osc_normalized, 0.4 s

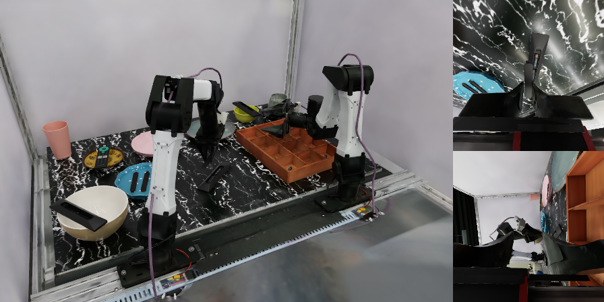R 354 -215 152, 71 71 -1, -2 0 -100, 66. L 305 33 88, 17 -16 -97, -70 -72 0, 16. Camera -633 421 705, 78 -37 -51, -44 -90 0

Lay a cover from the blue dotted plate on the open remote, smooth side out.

[0.000, 0.000, 0.000, 0.000, 0.000, 0.000, -0.59, -0.022, -0.042, -0.177, 0.013, 0.009, -0.103, 0.98]
